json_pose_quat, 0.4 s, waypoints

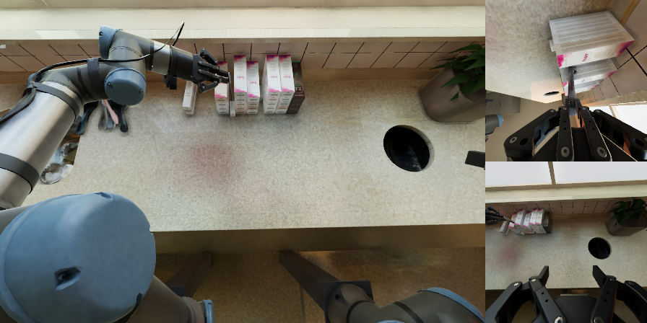R 374 -370 439, 52 1 -86, -1 -100 -2, 88. L 725 80 211, 11 -85 -51, 97 -1 22, 17. Camera 289 40 728, 28 -2 -96, -2 -100 1
{"right": {"position": [0.374, -0.370, 0.439], "rotation": [0.006, -0.963, 0.009, -0.269], "gripper": 0.088}, "left": {"position": [0.725, 0.080, 0.211], "rotation": [0.410, 0.655, 0.573, -0.273], "gripper": 0.017}}

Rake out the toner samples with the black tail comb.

{"left": {"position": [0.699, 0.079, 0.217], "rotation": [0.364, 0.632, 0.604, -0.322], "gripper": 0.000}}
